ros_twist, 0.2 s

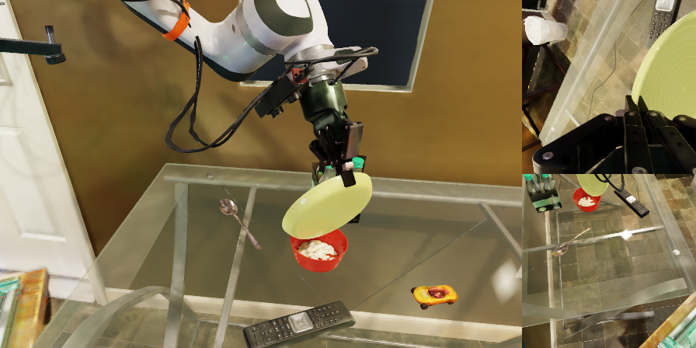R 660 20 239, 2 -64 -77, -7 76 -64, 3. Camera 341 -380 543, 33 79 -52, 93 -38 1

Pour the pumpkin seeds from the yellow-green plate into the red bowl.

twist: {linear: {x: -0.146, y: 0.080, z: -0.066}, angular: {x: 0.86, y: 0.20, z: 0.60}}
gripper: {position: 0.000}
